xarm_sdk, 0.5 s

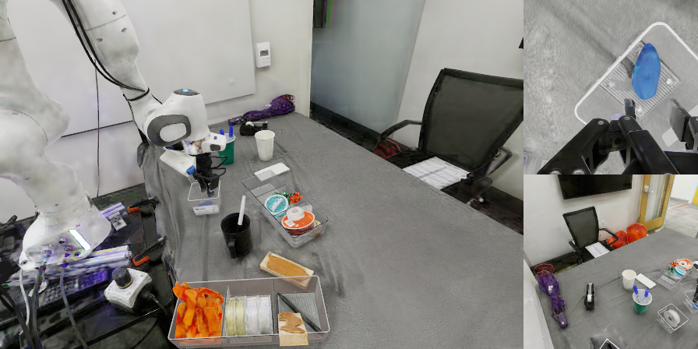R 377 14 71, -2 2 -100, -32 95 3, 34. Camera 260 -731 621, 33 75 -57, 89 -44 -7
arm.set_servo_cartesian([376.9, 13.9, 71.4, 178.5, -0.5, -161.1])
arm.set_gripper_position(343)

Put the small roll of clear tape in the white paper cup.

arm.set_servo_cartesian([432.7, -62.9, 141.1, 174.1, 10.7, -135.6])
arm.set_gripper_position(676)
